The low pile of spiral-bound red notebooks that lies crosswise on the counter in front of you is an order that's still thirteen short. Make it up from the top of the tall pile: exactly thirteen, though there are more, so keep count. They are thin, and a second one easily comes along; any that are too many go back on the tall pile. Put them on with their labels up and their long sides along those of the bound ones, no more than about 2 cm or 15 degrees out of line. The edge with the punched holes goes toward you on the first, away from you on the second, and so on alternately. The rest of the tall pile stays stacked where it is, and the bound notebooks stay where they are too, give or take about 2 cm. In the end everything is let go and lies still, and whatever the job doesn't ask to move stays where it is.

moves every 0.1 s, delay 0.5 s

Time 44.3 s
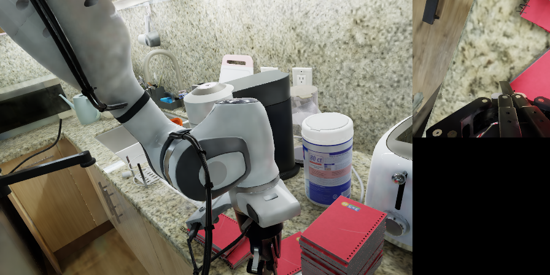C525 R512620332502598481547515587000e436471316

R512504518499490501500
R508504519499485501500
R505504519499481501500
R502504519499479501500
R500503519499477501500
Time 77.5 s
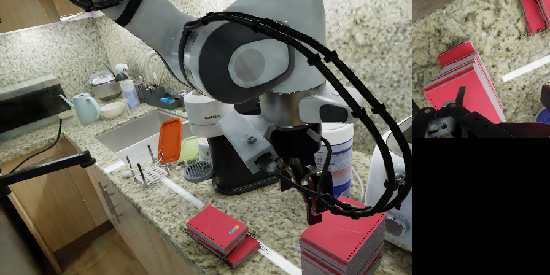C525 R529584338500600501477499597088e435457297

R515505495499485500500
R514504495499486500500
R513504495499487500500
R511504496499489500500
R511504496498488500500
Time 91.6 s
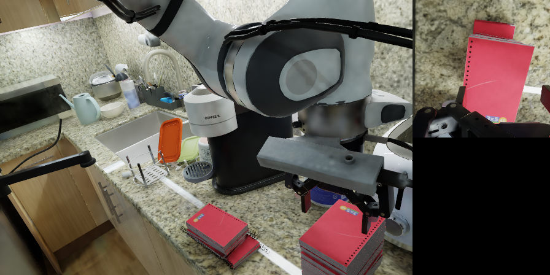C525 R539587331501600499427501569088e443462293

R508503506500504501500
R507503506500504501500
R507503505500503501500
R506503505
R505503504
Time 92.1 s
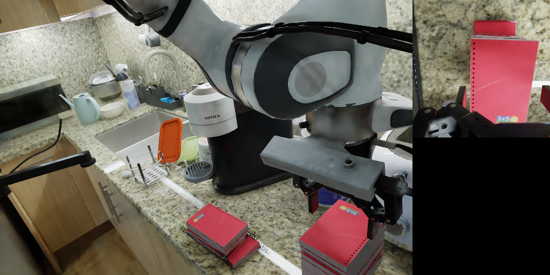C525 R541588330500600500436500577088e444463294

R503502502
hold
hold
R499498499
R499498499
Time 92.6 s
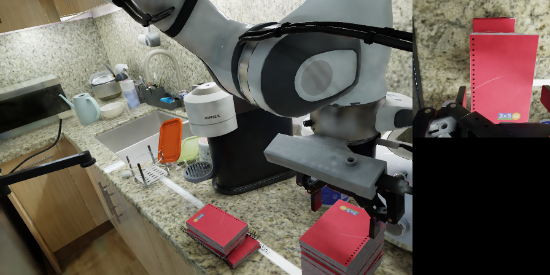C525 R542588331499600500438500578088e446464294

R498498499
R498499500
R498499500
R498499500
R498499499
R498499499
R496502497
R494505496
R494507496
R495509496
R496508497
R498507498
R500506499
R500505499
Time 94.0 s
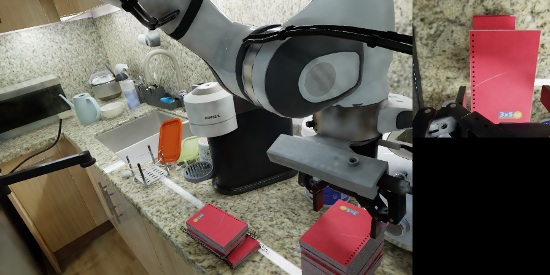C525 R543590331499600499438500579088e446465295

R501504499
R501504499
R501504499
R501504499
R501503500
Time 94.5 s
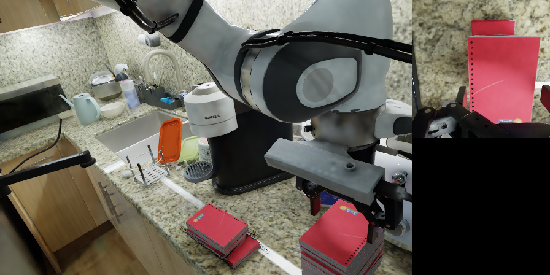C525 R542591331498600499438500579088e446465295

R501502500
R501501500501500499478
R501500500501500499478
R500500500501500500480
R500499500500500500490
R500497500500500500460
R500495500500500500460
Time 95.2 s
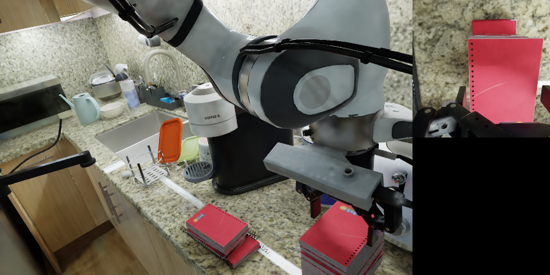C525 R542592330499600499439500579087e446465295

R498491501500505500460
R496487502500510500490
R488484506500518500490
R480481510500524500490
R469482516499527501490
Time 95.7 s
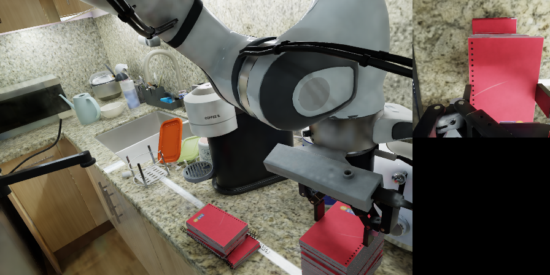C525 R542592331500600500439500579076e446465295

R460484521499529501490
R454488524499528501490
R451491524499527501490
R460493518499522500490
R461493517499521500490
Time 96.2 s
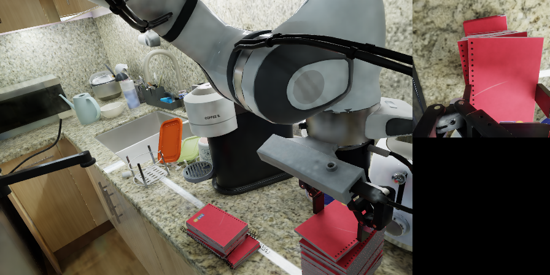C525 R541590333500600501452499588076e444464296

R461494517499522499490
R463494516499521499490
R460494519500521499490
R458494520500521499490
R461493518500520500490
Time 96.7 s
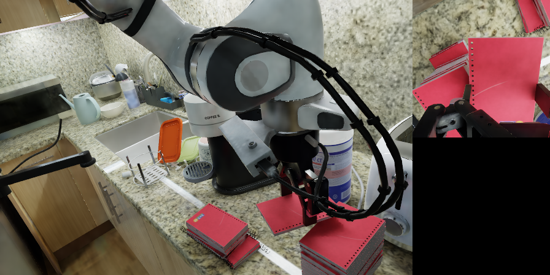C525 R526588342499600500482499598076e436459299

R460496519499521500490
R459498520499523500490
R464500517499520499490
R464506517500521499490
R465512517500523499490
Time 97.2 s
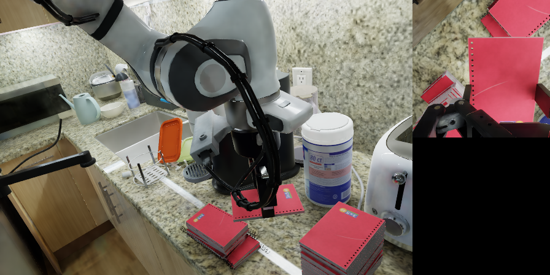C525 R513588350499600500506500600076e430455300

R471511513500520500490
R472517513499522500490
R475522514499523500490
R482520511499520499490
R487524509499520499490
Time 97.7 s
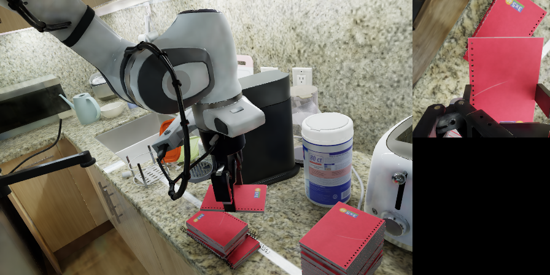C525 R500590359499600500531500595076e424453302

R492525507499520499490
R494524506499519499490
R497518505499514500490
R499516504499511500490
R501513503499509500490
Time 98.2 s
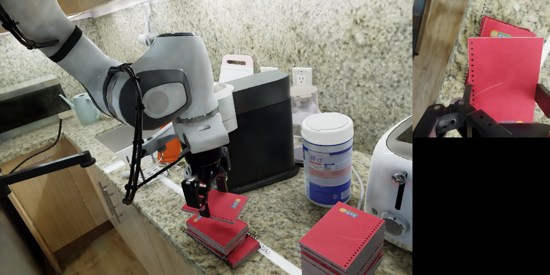C525 R490596364499600501553500585076e422454306

R502512504499508499490
R502512504499507499490
R502512505499507499490
R501512505499505500490
R502512506499504500490
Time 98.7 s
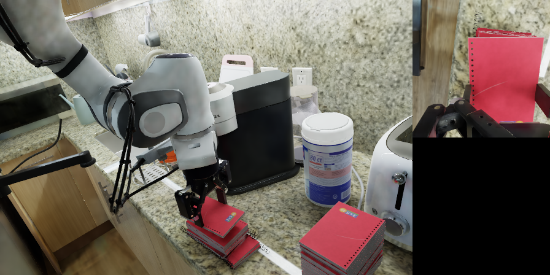C525 R487603364499600501568500574076e422457310

R502510506
R502507507
R502504508
R502503509
R502502509
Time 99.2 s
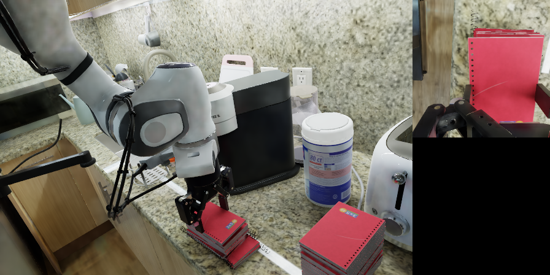C525 R487607364499600501572500569076e423459312

R502502508
R501502505
R501502502
hold
R500499498
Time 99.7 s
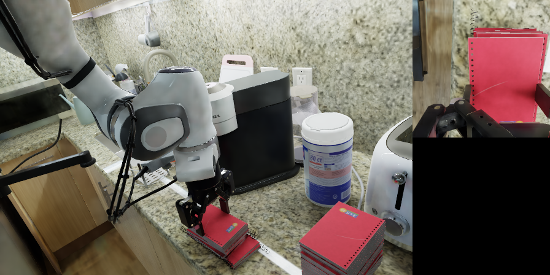C525 R487608363499600500573500568076e424460313

R499498498
R499498498
R499498498
R499498498
R499498499
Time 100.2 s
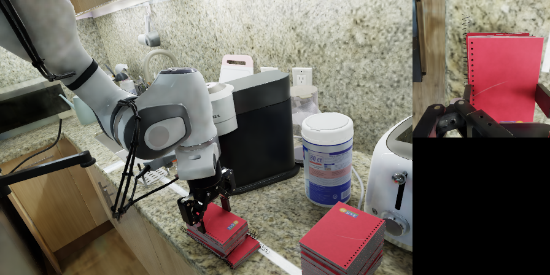C525 R488609366500600500574500567076e424461315

R499498499
R499498500
R499494500500499500514
R499490500500499500512
R499479500500494500512
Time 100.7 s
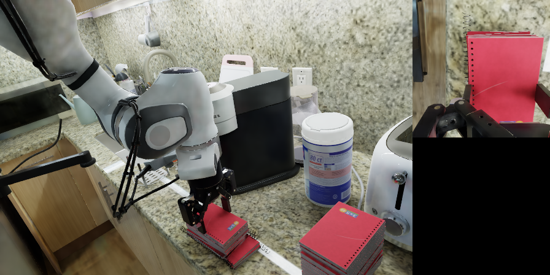C525 R488609365500600500574500567076e424461315

R499470499500489500507
R503461496500481499500
R507455492500475499500
R514455485500472500500
R520456479500470500500
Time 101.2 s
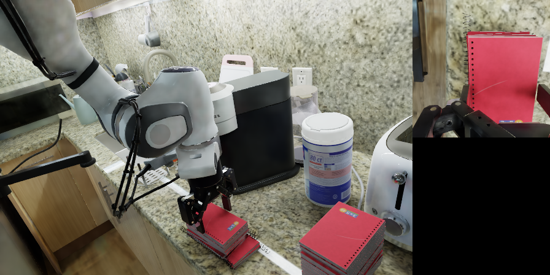C525 R488609366499600500574501567085e424461314

R529465473500470500500
R535473470500470500500
R528484476500477500500
R530492477499478499500
R532498478499477499500
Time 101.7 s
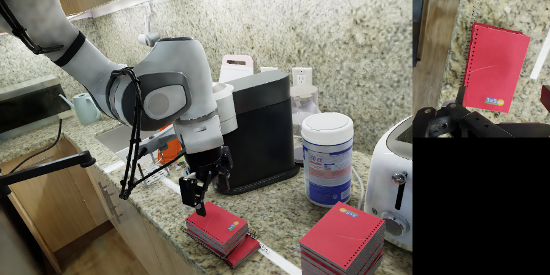C525 R490597366500600500559500580088e421456309

R529500481499479499500
R534502479499479500500
R538504478499478500500
R538505480499479500500
R541507479499478500500
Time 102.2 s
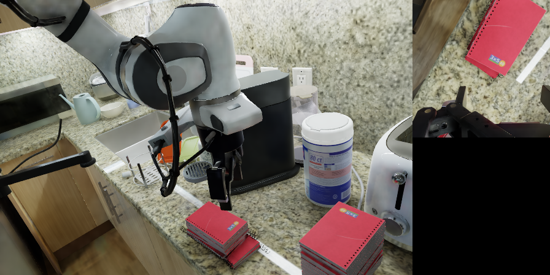C525 R501587356499600501530500595088e423452301

R542507479499477500500
R539507481499479500500
R541508480499477500500
R542509480500476499500
R537509483500479499500
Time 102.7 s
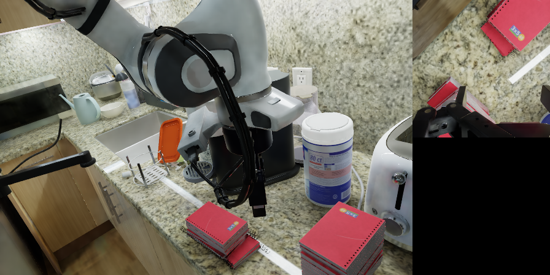C525 R513585348499600501506499600088e428453299

R535510484499479500500
R531510486499479500500
R529510488499480500500
R524510491499484500500
R521510492499485500500
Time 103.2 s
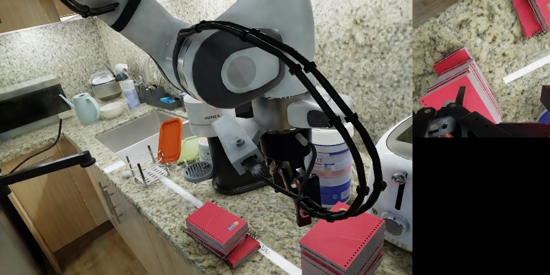C525 R525585340499600501484499599088e434456298

R519509494499485499500
R517509494500485499500
R516508494500486499500
R515508494500487499500
R514507495499490499500
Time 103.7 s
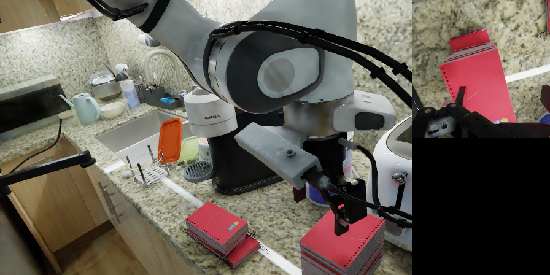C525 R535587334499600500462499592088e440460296

R513508496499489499500
R513508496499487500500
R511508497500489500500
R510507497500492500500
R509506498500494499500
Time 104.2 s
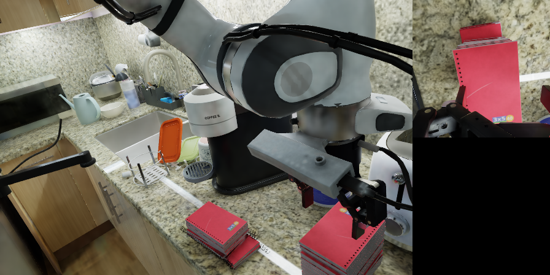C525 R538588332499600501449499586088e443462295

R507505499500496499500
R506505499499496499500
R506505499499497499500
R506505499
R505504499
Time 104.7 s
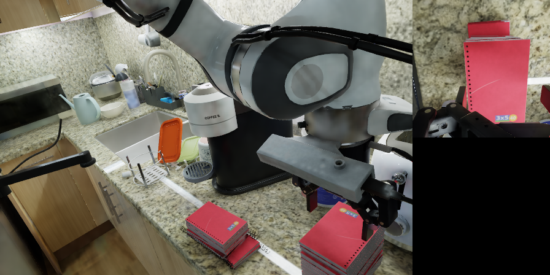C525 R540589331499600500442499581088e444463295

R504503500
R502501501
hold
hold
hold
